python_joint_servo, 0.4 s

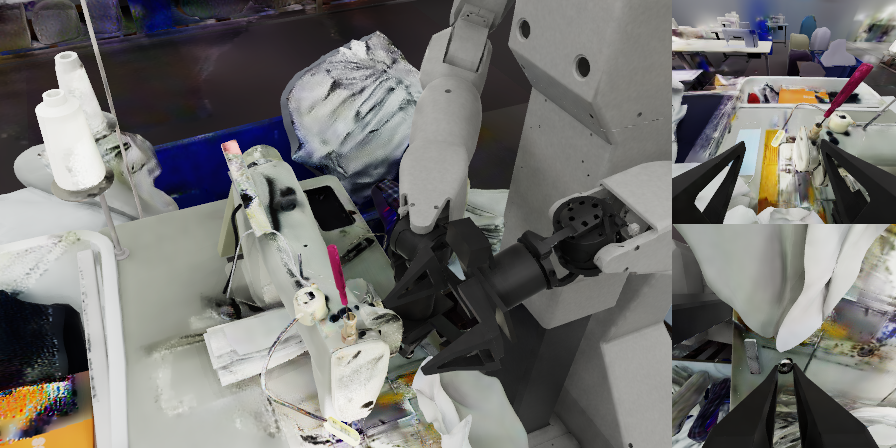R joints -11 -11 56 87 71 -39 82, 357 91 38, 2 0 -100, 96 27 2, 18. L joints -32 3 2 -126 5 26 1, 439 233 270, 93 -3 -37, -3 -100 3, 89. Camera 666 594 781, -27 -71 -65, -93 37 0
right.servo_j([-0.187, -0.195, 0.979, 1.522, 1.241, -0.672, 1.427])
right.gripper.move(0.018)
left.servo_j([-0.553, 0.055, 0.029, -2.196, 0.082, 0.457, 0.023])
left.gripper.move(0.089)

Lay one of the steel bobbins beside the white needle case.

right.servo_j([-0.168, -0.176, 0.978, 1.469, 1.237, -0.662, 1.383])
right.gripper.move(0.013)
